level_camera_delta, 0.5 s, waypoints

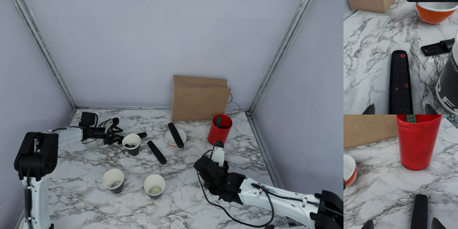R 194 700 396, 15 49 86, 98 6 -20, 55. L -254 791 588, 85 45 29, 33 -2 -94, 50. Camera 853, 2 73 68, 100 -2 0

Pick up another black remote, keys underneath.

R478580403494526494501 L500500500500500500500
